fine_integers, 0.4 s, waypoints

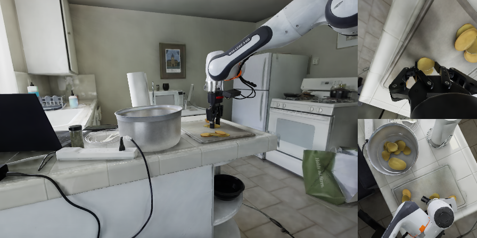R 696 -72 17, -1 0 -100, -11 99 0, 59. Camera 219 692 243, 67 -71 -21, -73 -68 -3
69597,-7242,1716,1661,-31300,62,5858

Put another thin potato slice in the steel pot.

72449,3494,13321,1981,-32350,-474,4833
